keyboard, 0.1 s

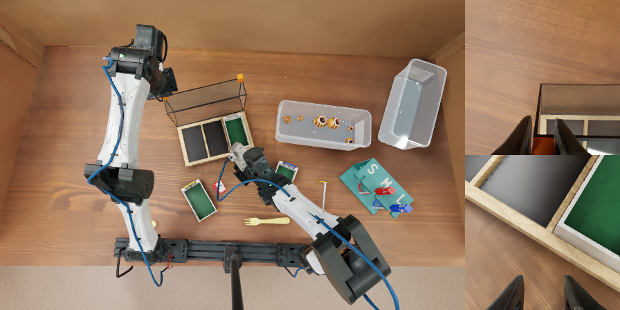R 27 820 149, -42 79 46, 69 -5 72, 26. L -210 674 343, -8 96 25, 97 1 25, 16. Camera 862, 0 98 20, 100 0 0

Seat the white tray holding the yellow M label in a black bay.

R> a4 s11 k1 q4 l1 L> a1 x5
